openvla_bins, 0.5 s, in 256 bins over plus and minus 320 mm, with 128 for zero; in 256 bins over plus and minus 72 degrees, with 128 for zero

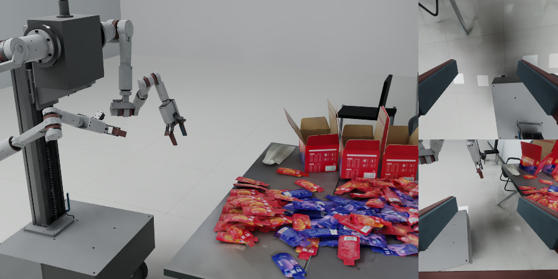R -338 -26 1722, 47 18 86, 85 18 -50, 78. L -132 5 2154, 30 87 39, -46 50 -74, 78. Base. Camera 868, 0 -94 -34

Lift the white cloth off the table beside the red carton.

128 128 128 128 128 128 255 128 128 128 128 128 128 255 136 128 129
